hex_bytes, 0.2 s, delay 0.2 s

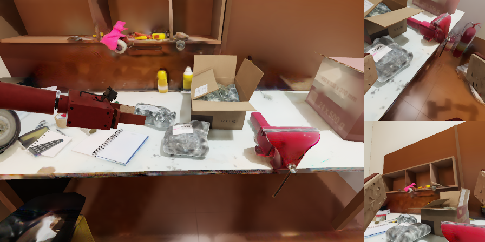R 423 277 242, -43 -57 70, 85 1 52, 74. L -118 222 375, 81 41 43, 52 -16 -84, 74. Base. Camera 535, 0 54 84, 100 -1 0

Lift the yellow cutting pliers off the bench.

80080080080080080000080C7CF7C880F8127E6002800800800
